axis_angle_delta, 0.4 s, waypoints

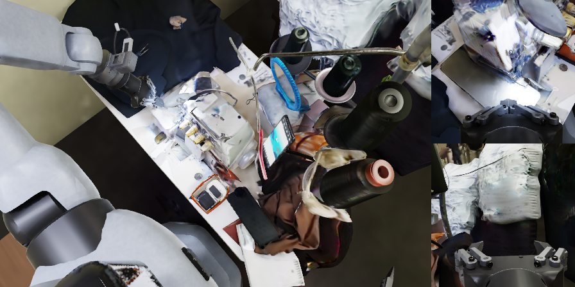R 413 -319 241, 91 29 -29, 30 -96 -3, 90. L 304 389 108, 35 -40 -85, -76 -65 0, 0. Camera 138 -16 973, 22 25 -94, 75 -67 0

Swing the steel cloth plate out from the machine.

left position: 0.1 -0.1 -0.5; rotation: 0.22 0.51 -0.83 0.1
